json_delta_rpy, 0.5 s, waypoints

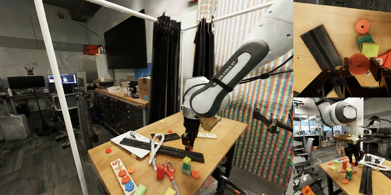R 368 -17 124, 1 1 -100, -6 100 0, 36. Camera 114 478 511, 73 -64 -24, -66 -75 -3

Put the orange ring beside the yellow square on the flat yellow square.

{"arm": {"position": {"x": -7.3, "y": 25.7, "z": -7.4}, "rotation": {"roll": -0.4, "pitch": 0.7, "yaw": -1.1}, "grip": 0.00}}
